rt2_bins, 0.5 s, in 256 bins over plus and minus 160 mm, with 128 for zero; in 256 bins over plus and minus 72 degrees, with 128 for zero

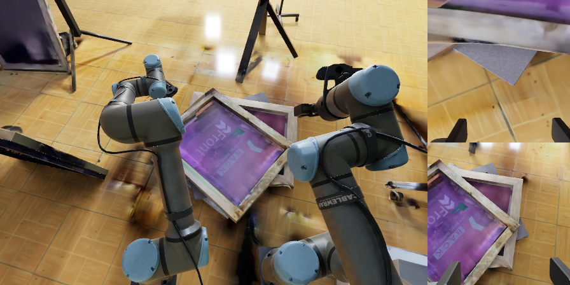R 383 -289 605, 49 -1 -87, 1 -100 2, 87. L 790 298 156, 0 0 -100, -82 57 0, 87. Camera -110 -8 1224, 53 3 -85, 2 -100 -2

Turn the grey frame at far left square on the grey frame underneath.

0 176 118 81 116 139 147 1 128 128 129 128 128 128 1
